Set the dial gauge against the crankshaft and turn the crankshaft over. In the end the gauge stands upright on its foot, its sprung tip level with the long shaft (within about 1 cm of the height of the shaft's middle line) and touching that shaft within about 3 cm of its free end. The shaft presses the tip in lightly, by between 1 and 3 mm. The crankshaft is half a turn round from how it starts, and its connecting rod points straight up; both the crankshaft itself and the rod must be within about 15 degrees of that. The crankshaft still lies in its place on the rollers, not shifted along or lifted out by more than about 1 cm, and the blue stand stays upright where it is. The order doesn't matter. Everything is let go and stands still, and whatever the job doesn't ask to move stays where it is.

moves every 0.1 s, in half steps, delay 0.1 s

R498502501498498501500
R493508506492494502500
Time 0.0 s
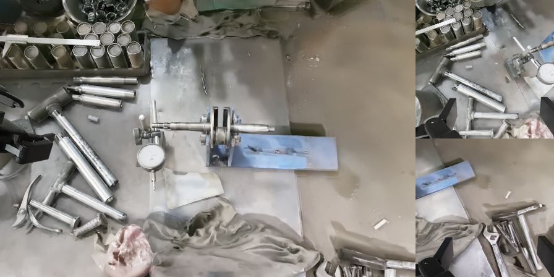C572 R568659242519588543592499461088 L429660305520588543592499460087

R485516513485486505500
R475522520476478509500
R466530525469472513500
R459536531463466517500
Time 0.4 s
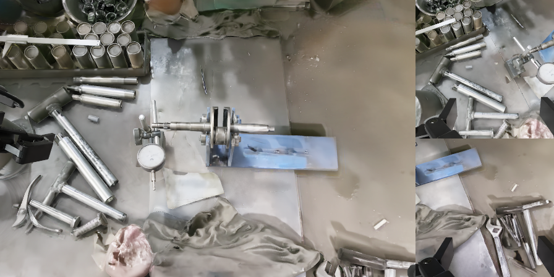C572 R565662244512593535595499470088 L429660305520588543592499460087

R454540535459462523500
R448540536457458531500
R445540539458456540500
R442540544459456545500
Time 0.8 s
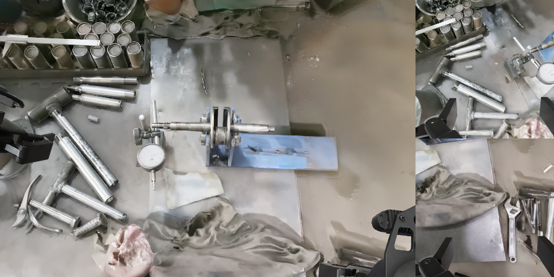C572 R555670251487599506599513496088 L429660305520588543592499460087

R442538551461458553500
R442534557463464559500
R446530566467470566500
R452528579473476571500
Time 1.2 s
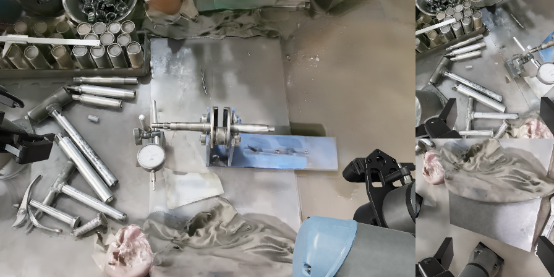C572 R544677261455586477587548512088 L429660305520588543592499460087

R460528591480484573500
R470530603484494574500
R481536612489504570500
R494544621493512567500
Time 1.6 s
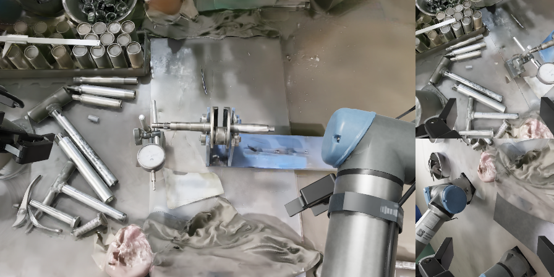C572 R538682279424554465555583509088 L429660305520588543592499460087

R503554624495518562500
R514562625497524555500
R521572621500530548500
R528578615501532539500
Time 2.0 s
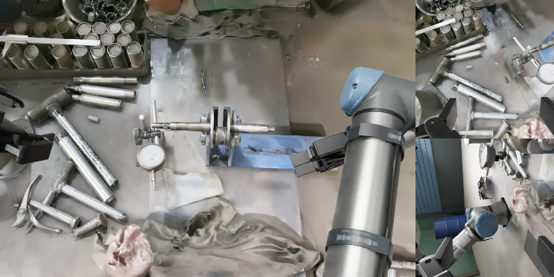C572 R539692301405522476523597502088 L429660305520588543592499460087

R533584603501532533500
R534582592501530525500
R533580576499528519500
R528568560500522513500
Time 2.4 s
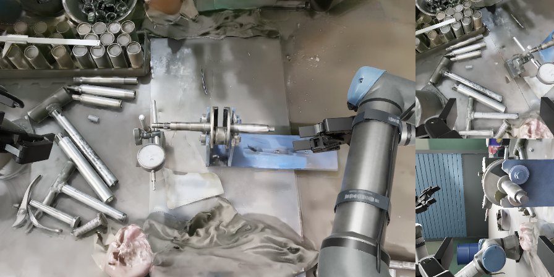C572 R544707318400505495505600500088 L429660305520588543592499460087

R523554543498516509500
R514532525499510504500
R507516510
R502504501
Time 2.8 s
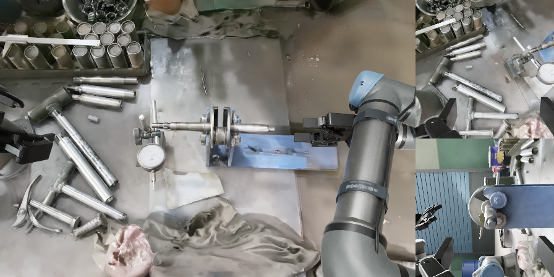C572 R547714324400501503501600499088 L429660305520588543592499460087

hold
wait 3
L502504501499506502500
L507508502500514506500
L512512505499524511500
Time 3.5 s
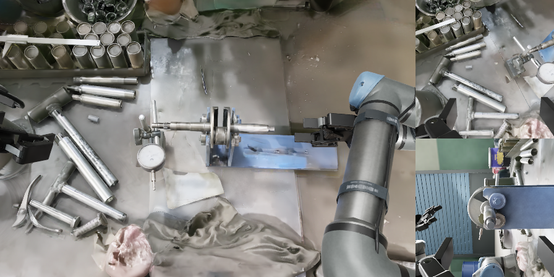C572 R548714324400501503501600500088 L429660305520589542590500457087

L516514506500532515500
L519520507499540517500
L521522506499546519500
L525524507499552519500
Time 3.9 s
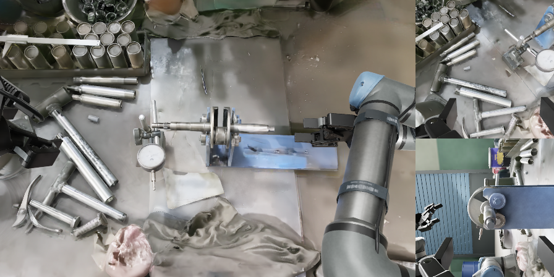C572 R548714324400501503501600500088 L432664306520591537578508438087

L529526508500556521500
L534530509500562523500
L536534508500566523500
L538536508500572523500
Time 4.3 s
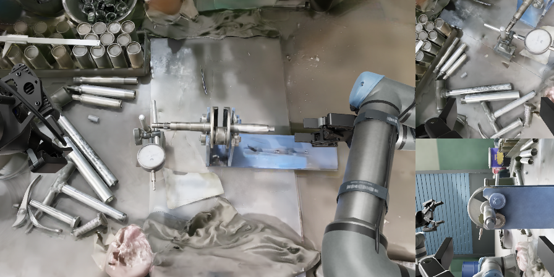C572 R548714324400501503501600500088 L438669308520594529547517414087

L542538506500574523500
L543538506500578523500
L547540505499578523500
L549540502499580523500
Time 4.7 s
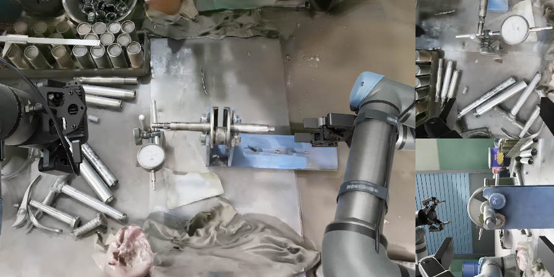C572 R548714324400501503501600500088 L446676309518596520499520402087

L550542500498580521500
L550542500499580519500
L550542500499578517500
L551542497499578517500
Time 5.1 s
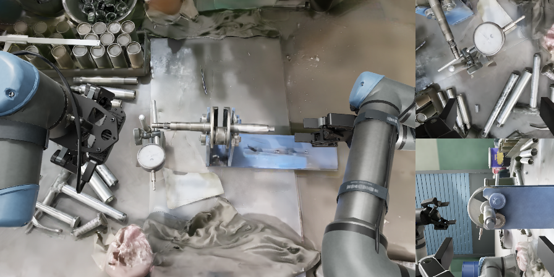C572 R548714324400501503501600500088 L455684308513599511450516415087

L548540494498576515500
L548538492498572515500
L544536493498566513500
L542534494497562511500
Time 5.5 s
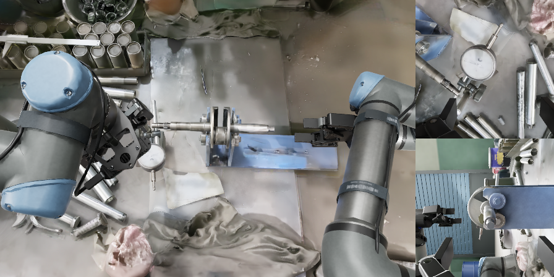C572 R548714324400501503501600499088 L463691307507600505416508446087

L538530493497556509500
L535526492497550509500
L529522491498542507500
L523518493497534505500
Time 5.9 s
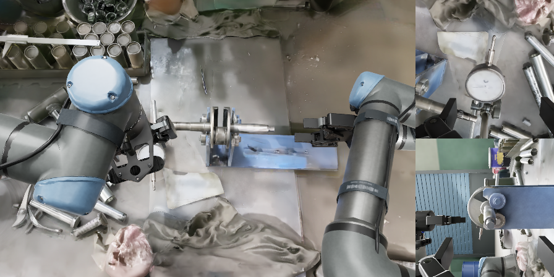C572 R548714324400501503501600499088 L470697305502600501403502476087

L517514495499524504500
L512510497499514502500
L504504499501506502500
hold
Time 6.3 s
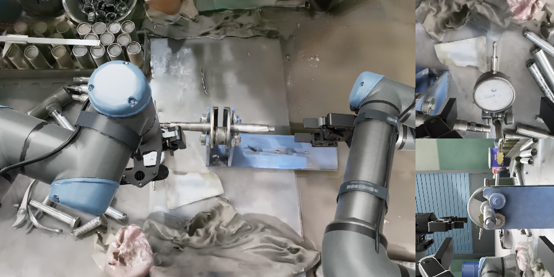C572 R548714324400501503501600499088 L472698305500600500401500487087

hold
hold
hold
L497502511494514502460
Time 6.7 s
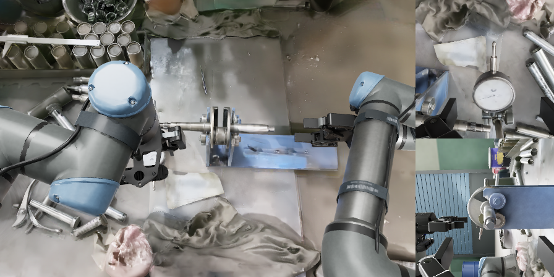C572 R548714324400501503501600499088 L472698305500600500401500487087

L494502523487528504460
L494498523488526503460
L494498523488524503464
L492498523487526504478
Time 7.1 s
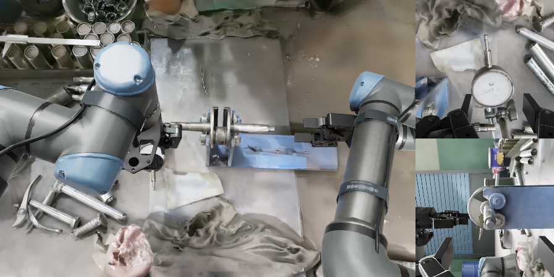C572 R548714324400501503501600499088 L471699308498600494400498501045

L492498523487524504489
L492500521488526503500
L490500524487528504500
L492500523488526503500
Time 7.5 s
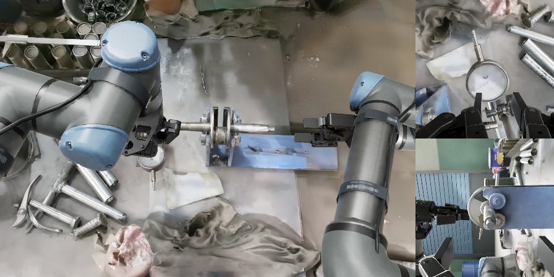C572 R548714324400501503501600499088 L470699312493599486402496520035

L492498523489524505500
L492500523487528506500
L494498523488524503500
L494500521488526503500
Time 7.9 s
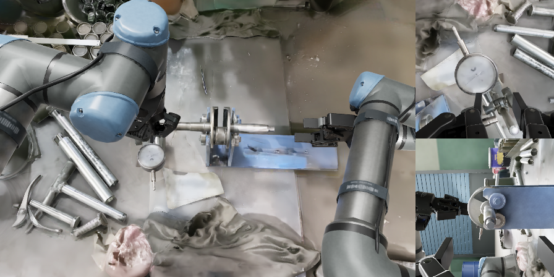C572 R548714324400501503501600499088 L469699316487597479407496536035

L492498523487528504500
L492498523489526505500
L494498523488524503500
L492500523487528504500
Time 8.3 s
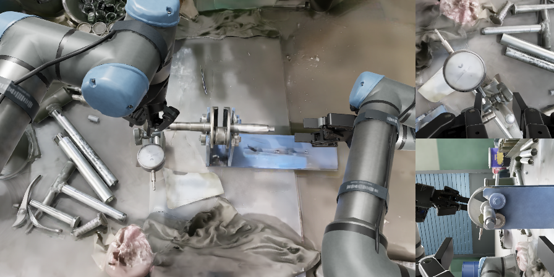C572 R548714324400501503501600499088 L467699320482595475413496549035

L494500521487526504500
L492500521488526503500
L492498523487528504500
L492498523488524503500
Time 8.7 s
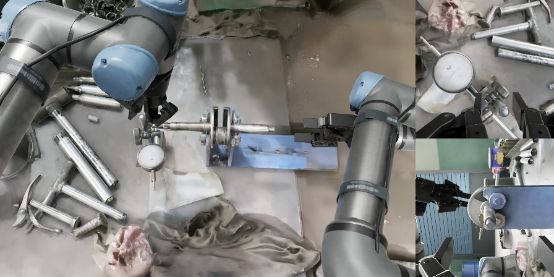C572 R548714324400501503501600499088 L466699324475592471423500564035

L497510511494512502500
L501520502
L500526500
L500522500
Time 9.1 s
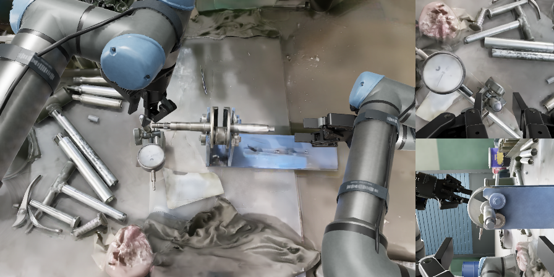C572 R548714324400501503501600499088 L466701325473591470427501568035

L500520500
L500518500
L500516500
L500514500
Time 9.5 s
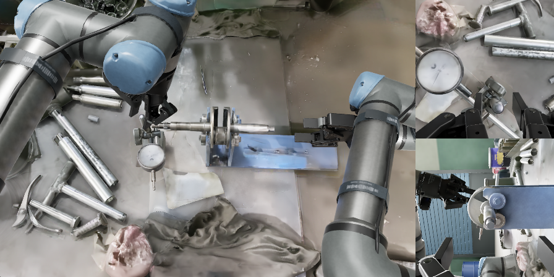C572 R548714324400501503501600499088 L466705325473591470427501568035

L500514500
L500514500
L500512500
L500510500
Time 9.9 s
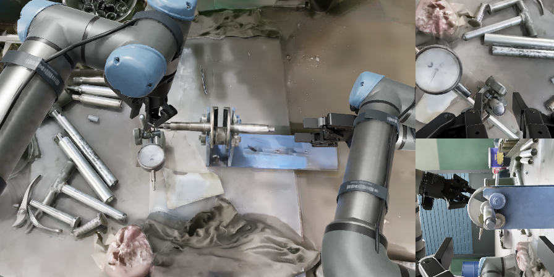C572 R548714324400501503501600499088 L466707325473591470427501568035

L500510500
L500510500
L500508500
L500508500
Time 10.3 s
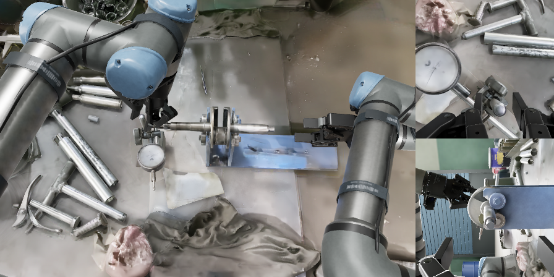C572 R548714324400501503501600499088 L466708325473591470427501568035

L500508500
L500508500
L500506500
L500506500
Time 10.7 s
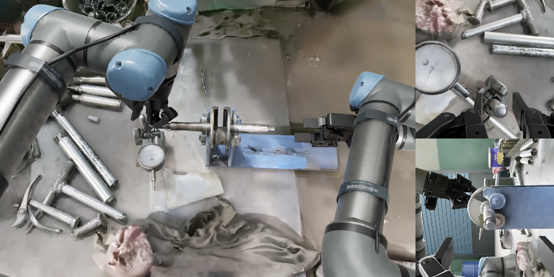C572 R548714324400501503501600499088 L466710325473591470427501568035

L500506500
L500506500
L500506500
L500506500
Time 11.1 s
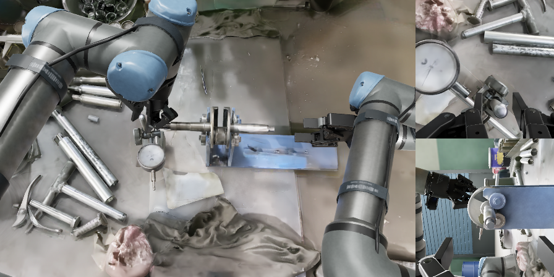C572 R548714324400501503501600499088 L466710325473591470427501568035

L500506500
L500506500
L500504500
hold
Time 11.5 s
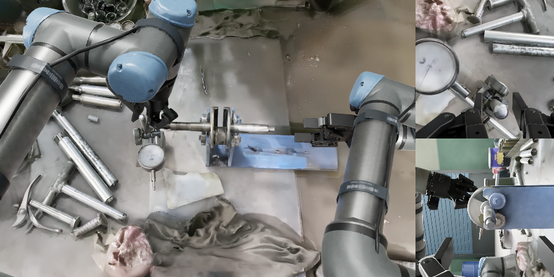C572 R548714324400501503501600499088 L466711325473591470427501568035

hold
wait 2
L500500500500500500465
L500500500500500500465
L500500500500500500466
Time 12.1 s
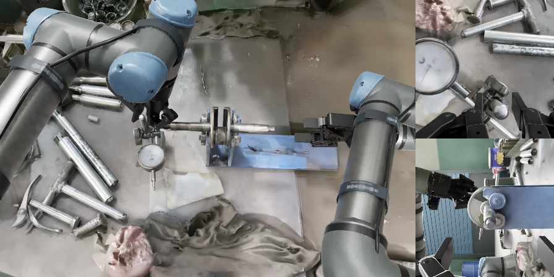C572 R548714324400501503501600499088 L466712325473591470427501568019

L500500500500500500481
L500500500500500500485
L500500500500500500485
L500500500500500500485
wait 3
L500492500
L500484500
L500482500
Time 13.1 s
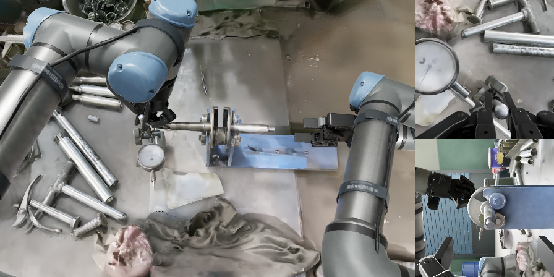C572 R548714324400501503501600499088 L466711325473591470427501568014

L499486502
L499492511
L502492520
L502494527
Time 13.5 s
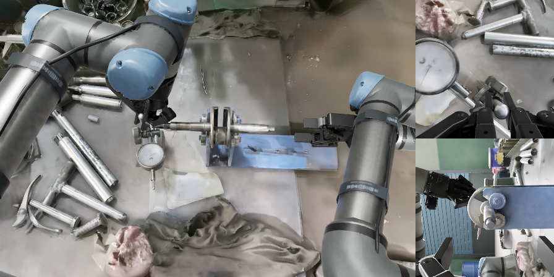C572 R548714324400501503501600499088 L466710326473591470427501568014

L502496527
L499496525
L500496527501502502490
L499496525
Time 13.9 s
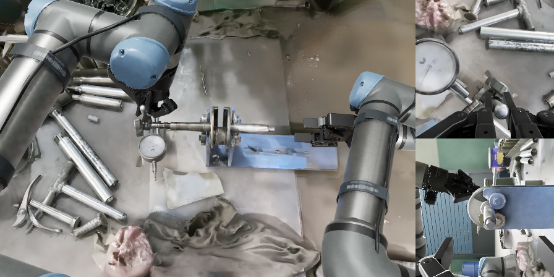C572 R548714324400501503501600499088 L466710331473591470427501568014

L500496527
L502496527
L502496527
L502496527
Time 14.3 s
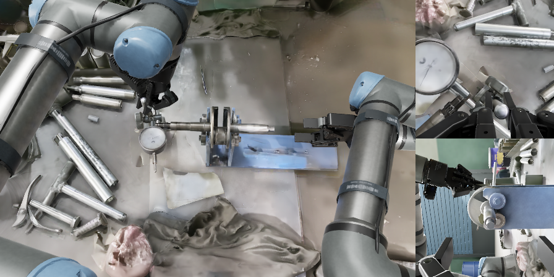C572 R548714324400501503501600499088 L466710335472591470428500569014

L499496525502502499490
L500496527
L500496527
L502496529
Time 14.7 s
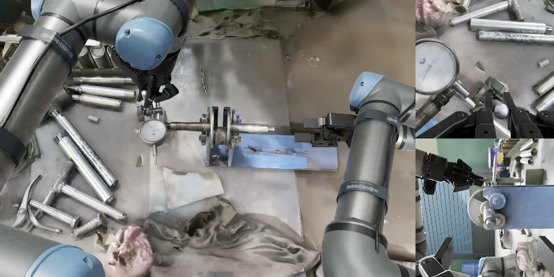C572 R548714324400501503501600499088 L467710339472591470428500570014

L499496525
L499496525
L499496525
L500496529500502500490
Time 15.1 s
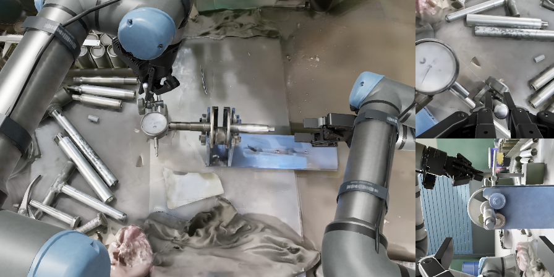C572 R548714324400501503501600499088 L467710344472591470428501570014

L500496529
L498496530
L498496530
L499496532
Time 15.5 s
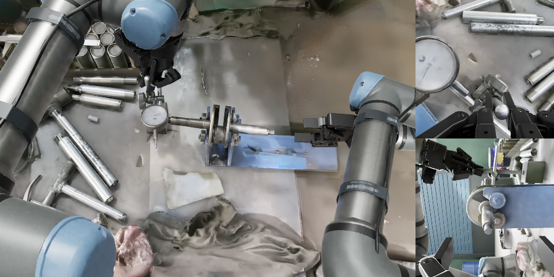C572 R548714324400501503501600499088 L467710348472591470429501570014

L498496530502502501490
L500496529
L498496530
L500496529
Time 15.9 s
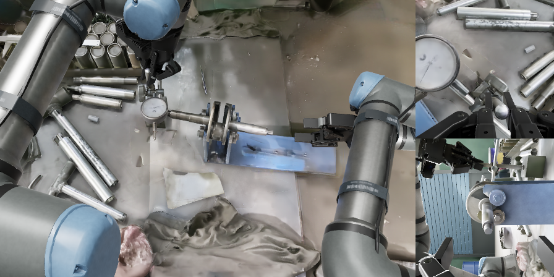C572 R548714324400501503501600499088 L468710353471591470429501571014

L500496529
L500494529
L498494530502502499490
L498496530
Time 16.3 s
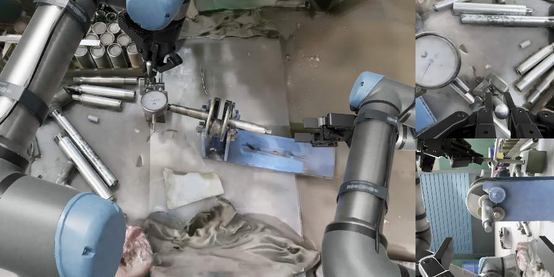C572 R548714324400501503501600499088 L468710357471591470430501571014

L498496530
L500496529
L500496527
L499496519
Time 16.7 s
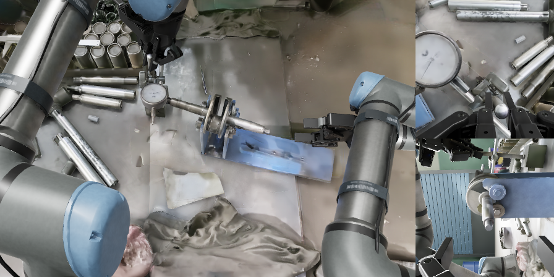C572 R548714324400501503501600499088 L468710362471591471430501572014

L497496520
L497496518
L498496521
L499496519
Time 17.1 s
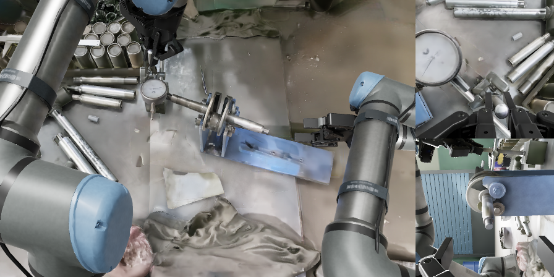C572 R548714324400501503501600499088 L468710364471591471430501572014

L499496519502502499490
L499496519
L497496518
L496498516
